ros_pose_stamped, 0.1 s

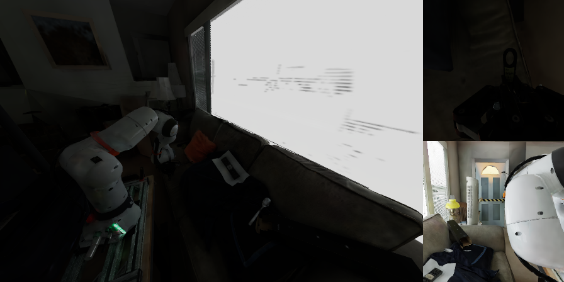R 205 487 -46, 0 -8 -100, -99 15 -1, 18. Camera 270 -455 794, 31 82 -48, 93 -36 0
pose: {position: {x: 0.2055, y: 0.4868, z: -0.0455}, orientation: {x: 0.651, y: -0.758, z: 0.033, w: 0.027}}
gripper: {position: 0.0176}

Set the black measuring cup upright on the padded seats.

pose: {position: {x: 0.2077, y: 0.4891, z: -0.0493}, orientation: {x: 0.647, y: -0.762, z: 0.035, w: 0.021}}
gripper: {position: 0.0000}
